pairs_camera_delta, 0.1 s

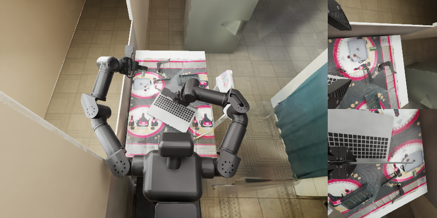R 82 -87 1262, -11 -9 99, 45 -89 -3, 5. L -185 -286 1210, 10 -12 99, 98 16 -8, 108. Camera 1295, 1 -45 -89

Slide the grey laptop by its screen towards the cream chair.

R: position x=+0 y=+1 z=-2 rotation rx=+0.3 ry=+0.3 rz=-0.1 grip=-5 | L: position x=+0 y=+0 z=+0
